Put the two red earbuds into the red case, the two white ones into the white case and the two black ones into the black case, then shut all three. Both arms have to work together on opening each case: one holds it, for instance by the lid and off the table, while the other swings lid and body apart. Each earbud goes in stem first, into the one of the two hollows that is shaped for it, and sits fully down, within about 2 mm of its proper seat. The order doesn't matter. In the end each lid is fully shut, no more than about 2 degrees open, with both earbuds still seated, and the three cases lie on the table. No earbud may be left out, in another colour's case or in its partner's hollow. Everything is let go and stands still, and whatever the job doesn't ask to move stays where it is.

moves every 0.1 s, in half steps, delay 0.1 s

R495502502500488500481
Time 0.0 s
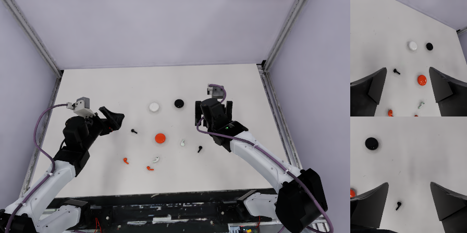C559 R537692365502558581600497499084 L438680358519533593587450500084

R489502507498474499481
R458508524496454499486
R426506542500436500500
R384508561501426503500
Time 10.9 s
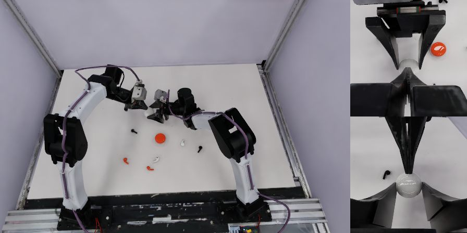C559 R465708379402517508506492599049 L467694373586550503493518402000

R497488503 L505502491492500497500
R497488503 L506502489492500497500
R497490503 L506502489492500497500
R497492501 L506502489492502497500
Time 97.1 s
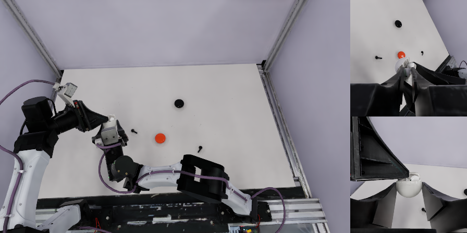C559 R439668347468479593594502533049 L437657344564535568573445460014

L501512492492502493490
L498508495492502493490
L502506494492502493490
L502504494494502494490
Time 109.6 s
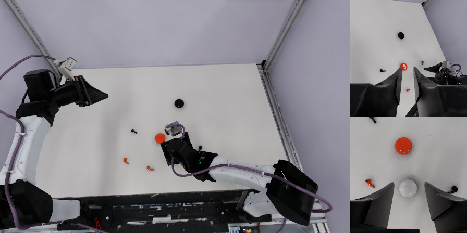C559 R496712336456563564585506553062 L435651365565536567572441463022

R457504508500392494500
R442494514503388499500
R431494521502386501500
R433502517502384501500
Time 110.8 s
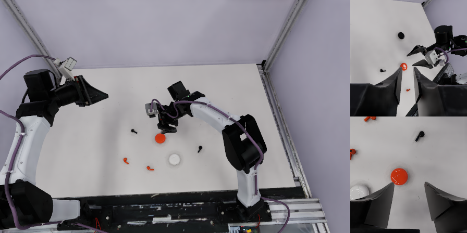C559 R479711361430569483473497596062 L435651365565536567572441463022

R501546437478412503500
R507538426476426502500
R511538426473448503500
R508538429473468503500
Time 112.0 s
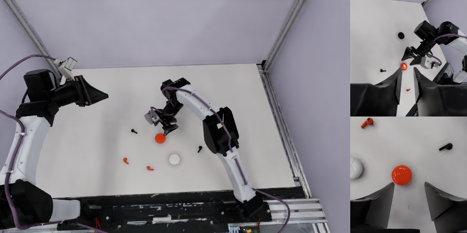C559 R479720357448570451431500573062 L435651365565536567572441463022

R493504477488498504500
R493494489494500504500
R494492498
R499494502
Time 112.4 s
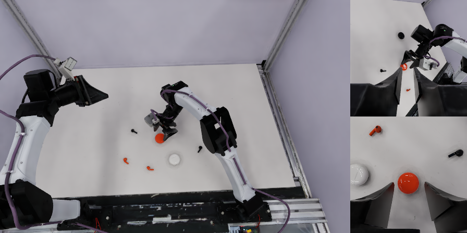C559 R478722352448565445430505571062 L435651365565536567572441463022

R501494504
R501496504
R501496504
R501496504
R501496504
R501496504
R501496504
R501496504
R501496504
R501496504
R501496504
R501496504
R501496504
R505510504503498499500
R509520505503496499500
R511526506503494499500
R509532505503494499500
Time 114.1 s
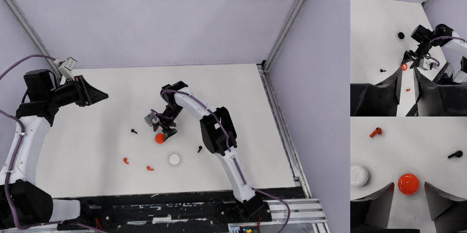C559 R478722352447564444430505571062 L435651365565536567572441463022

R509538503
R509544503
R509548503
R509548505
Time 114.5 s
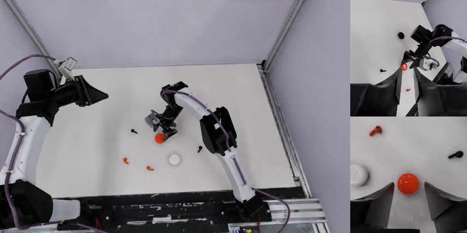C559 R478722352448564444429504571062 L435651365565536567572441463022

R509548505
R509552503
R510550501
R510546501
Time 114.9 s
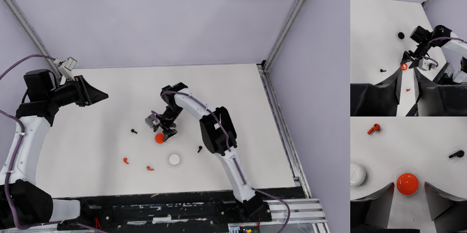C559 R478724352447565445429503571062 L435651365565536567572441463022

R509542503
R509540503
R510540501
R510536501
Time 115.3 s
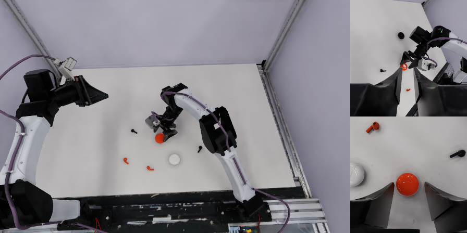C559 R478725352448565445429503570062 L435651365565536567572441463022

R508526501
R504510501
hold
R499496502
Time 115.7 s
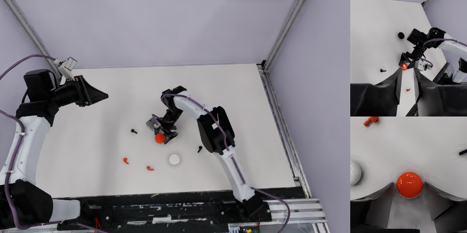C559 R479730352449565443428505569062 L435651365565536567572441463022

R499496502
R499496502
R499496502
R500496500
R499496502
R499496502
R499496502
R499496502
R499496502
R499496502
R499496502
R500496500
R499496502
R500496500
R499496502
R500496500500500500460
R498496499500500500460
R498496499500500500460
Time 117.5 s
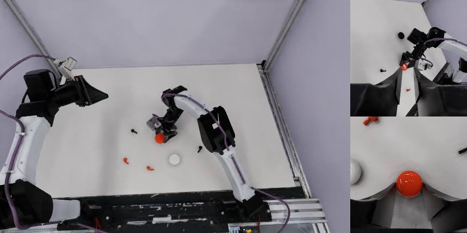C559 R479730352449565443428504570050 L435651365565536567572441463022

R498496499500500500460
R498496499500500500460
R498496499500500500460
R498480499 L501502496509508505479
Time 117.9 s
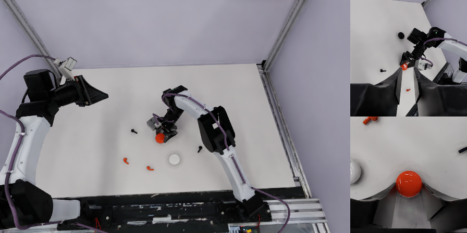C559 R479730352449565444428504570049 L435651365565536567572441463022

R498464499 L503504491516516510479
R499438497 L518514466529530519487
R502418494 L534524440540542526500
R492424499502508501490 L551540408547548529500
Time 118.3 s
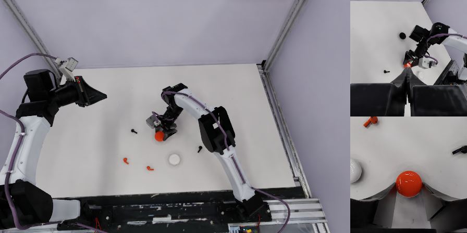C559 R479727354449565444428503570049 L435651364566535567573446457000

R482438502503518503490 L565548385549552530500
R468442500507530509490 L572552379551552530500
R454442499511538517490 L571550387552550528500
R441434488513542524490 L571558398552548528500
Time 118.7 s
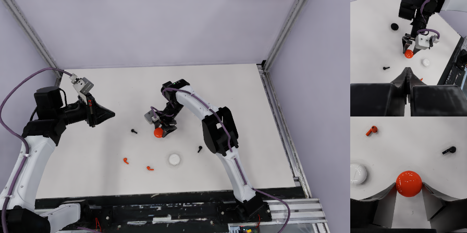C559 R478719354445566450435503576049 L445659346576533556565471430000

R427426485514542532490 L571566404550546528500
R424422474512540540490 L572574421553546531500
R424422467508538545490 L570578438554544534500
R433422456504534550490 L554568472551536530500
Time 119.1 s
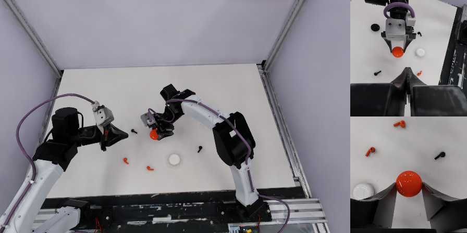C559 R474712349432565465451496587049 L458669327585532541545496411000

R439418451503530554490 L539560497544526526500
R452416443499526557490 L516538516532512517500
R463414443498522561490 L504528518519504511500
R476420454499516557490 L498522512511500506500
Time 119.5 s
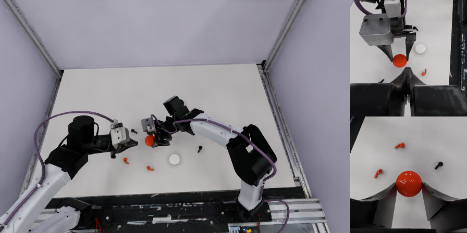C559 R470706340418552477468492594049 L464675323588534534530518406000

R487428466501512553490 L497520508505500504500
R482438483505504542490 L515538512
R484450492507500530490 L533554520
R482458498509498522490 L540558520
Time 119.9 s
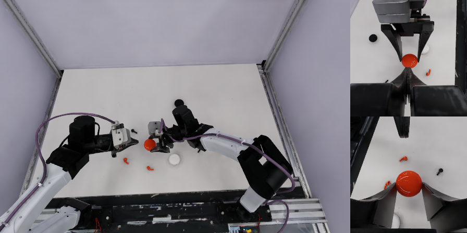C559 R469701334409537483478491597049 L465677324587534535528523407000

R489468496509496518490 L536548523
R491474495507496515490 L518526521501492498500
R493478491506496513490 L507504515504492495500
R494482494507496511490 L502498511503494497500
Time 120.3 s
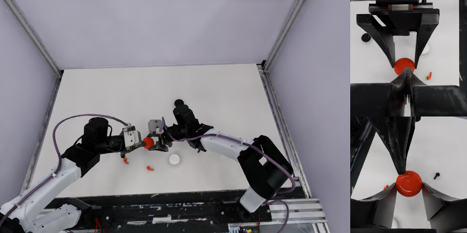C559 R468698335407533483479490597049 L470684327587536533526522406000

R495482496507496509490 L501504504
R494486500506498506490 L500508500
R496492501 L498508499
L498508499
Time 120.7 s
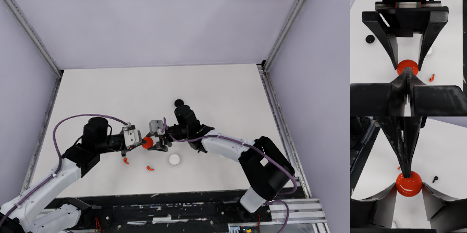C559 R467696335406529483478486597049 L470684328587535535528524407000

R499504497 L498506499
R501506498
R501504498
hold
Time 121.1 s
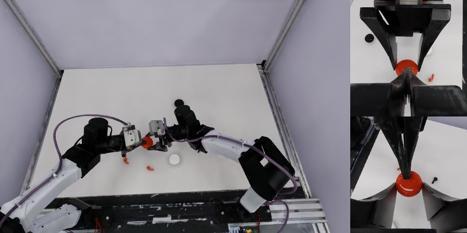C559 R467695334406529483478485596049 L470684328587535535529523407000

hold
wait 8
L499506502499500502500
L498512506498498506500
L495522509500496506500
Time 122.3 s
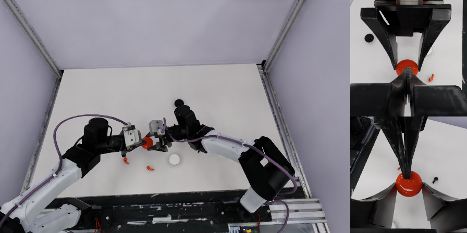C559 R467696334406529483478486597049 L470685328587535535529522407000

L488530511501496504500
R497496501 L486528510
R498496499 L487526506
R496492499503496503490 L486522504498498506500
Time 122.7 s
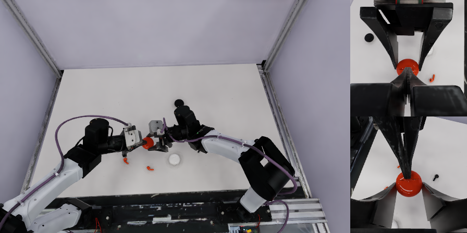C559 R467697335406531484479487597049 L470686328587535536529523407000

R496490499502496505490 L484522503495498507500
R496490499502496505490 L483522500495498507500
R496492499502496505490 L481520500495498507500
R496492499502496505490 L482518498494498506500
